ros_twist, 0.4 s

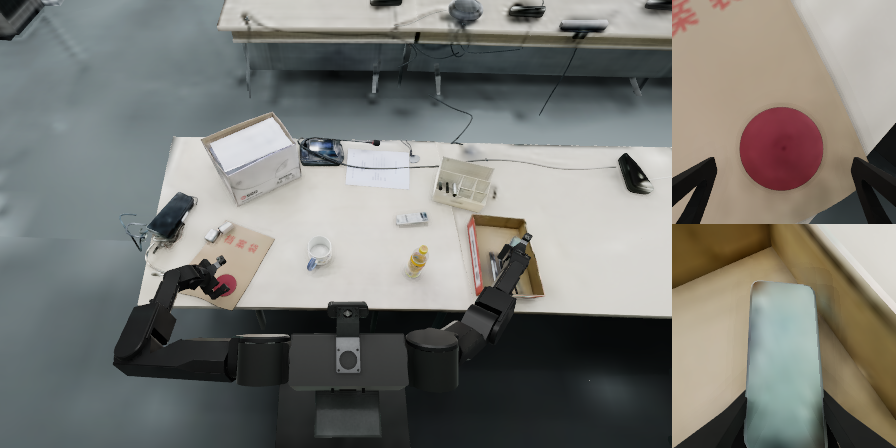R 474 -687 32, 51 -35 -78, -57 -82 0, 41. L 344 469 75, 26 -32 -91, -77 -64 1, 99. Camera -127 28 1358, 49 0 -87, 0 -100 0

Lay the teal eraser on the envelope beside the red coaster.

right_twist: {linear: {x: 0.002, y: -0.001, z: 0.087}, angular: {x: -0.01, y: -0.01, z: 0.04}}
right_gripper: {position: 0.030}
left_twist: {linear: {x: -0.002, y: 0.001, z: -0.002}, angular: {x: 0.00, y: 0.01, z: 0.00}}
left_gripper: {position: 0.100}
